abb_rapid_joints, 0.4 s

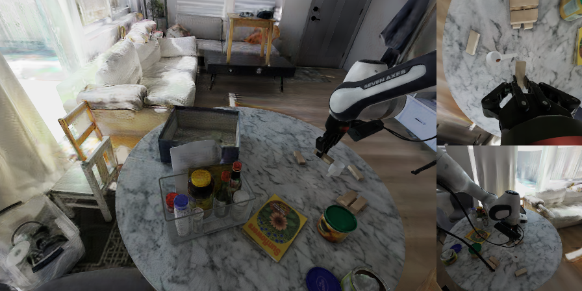R joints -24 30 -3 -106 3 138 -23, 582 -292 103, 2 -1 -100, 11 99 0, 24. Camera 361 420 600, 59 -51 -63, -61 -79 7
MoveAbsJ [-23.8,30.1,-3.2,-106.0,3.2,137.9,-22.7], vmax, fine, tool0;
g_MoveTo 24.5;

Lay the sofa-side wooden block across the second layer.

MoveAbsJ [-24.9,15.9,-3.4,-126.0,1.9,142.3,-26.9], vmax, fine, tool0;
g_MoveTo 0.0;
